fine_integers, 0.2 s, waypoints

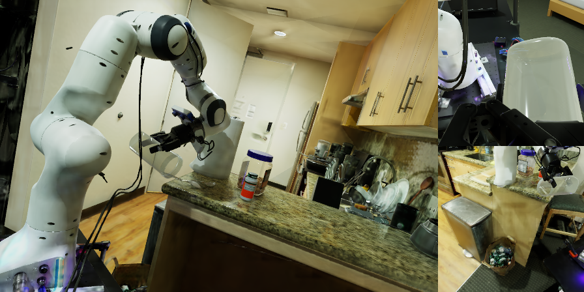R 313 190 121, -87 14 -48, 16 99 -1, 82. Camera -211 -669 341, 71 69 -15, 70 -66 26
31261,18970,12052,-1715,-20637,-904,8186

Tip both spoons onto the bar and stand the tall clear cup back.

26191,20112,11242,-1825,-21199,-976,4239
